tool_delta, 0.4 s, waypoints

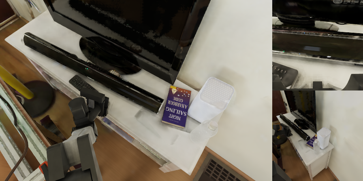R -136 761 328, 31 42 85, 94 0 -34, 44. Camera 777, 2 89 46, 100 -2 0

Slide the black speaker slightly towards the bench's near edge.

R535508463502498498499
